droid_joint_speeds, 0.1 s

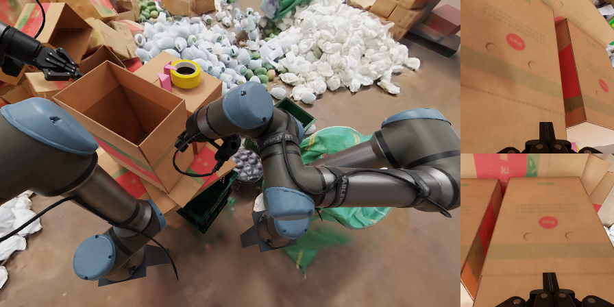R joints -8 -54 -120 -65 72 207, 262 20 1083, 36 44 -82, -77 63 0, 0. L joints -56 -102 -69 -132 56 -41, 521 314 1097, -5 -71 -70, 100 -8 0, 0. Camera -62 -18 1569, 45 -17 -87, -18 -98 9

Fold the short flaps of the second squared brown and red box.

[0.04, 0.02, 0.01, -0.03, -0.06, 0.01, 1.00, -0.01, 0.00, 0.00, 0.00, -0.01, -0.01, 1.00]
